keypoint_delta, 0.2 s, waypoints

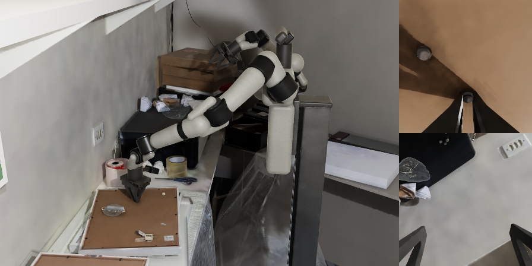R 68 423 2056, -78 62 8, -42 -43 -80, 90. L -236 838 1574, 0 100 0, 78 0 -62, 10. Camera 905, 0 34 94, 100 0 0

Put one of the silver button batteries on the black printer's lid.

L500494500492500506508500494
